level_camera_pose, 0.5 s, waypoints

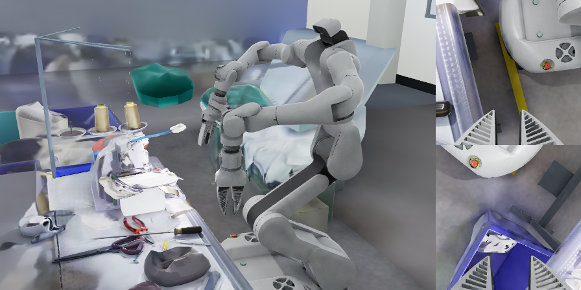R -66 752 2105, -31 95 0, -56 -18 -81, 46. L 41 790 1487, -2 100 9, 99 1 14, 29. Base. Camera 871, 0 34 94, 100 0 0
R484688776469595500444482419046 L510697622498600509599501514029 B500500500

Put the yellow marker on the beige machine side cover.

R483688776470595501444483419045 L510697622499600508599500514028 B522513493
